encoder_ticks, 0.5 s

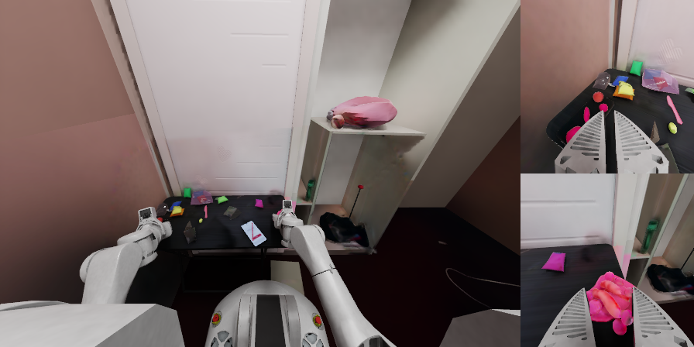R joints -73 6 -19 -108 13 -52 -32, 469 -86 23, 79 -5 -61, -6 -100 0, 83. L joints 88 3 -24 -133 -26 60 24, 352 486 78, 71 41 -57, 50 -87 0, 16. Base. Camera -123 28 633, 87 1 -50, 1 -100 0
1221,2113,1837,816,2197,1457,1689,83,3051,2077,1780,535,1753,2732,2320,16,0,0,2048

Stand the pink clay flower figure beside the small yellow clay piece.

1231,2128,1836,772,2198,1401,1670,81,3051,2077,1780,535,1753,2732,2321,18,0,0,2048
